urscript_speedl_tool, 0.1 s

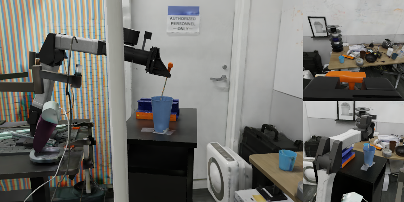R 63 132 1012, 97 23 -1, -1 1 -100, 9. Camera 359, 0 23 97, 100 0 0

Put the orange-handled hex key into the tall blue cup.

speedl(in_tool([-0.115, 0.009, 0.028, -0.18, -0.09, 0.03]), a=5)
rq_move(255)
